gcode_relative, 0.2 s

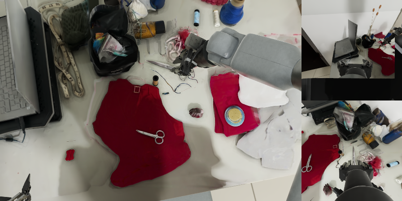R 573 -164 25, 21 37 -90, 87 -50 0, 31. L 292 337 208, 78 -20 -59, -26 -97 -1, 89. Camera 159 -9 1215, 25 -5 -97, -18 -98 0

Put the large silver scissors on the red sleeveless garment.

T1 G91 G1 X0.2 Y1.1 Z-2.3 A0.0 B0.0 C0.0 S30.4
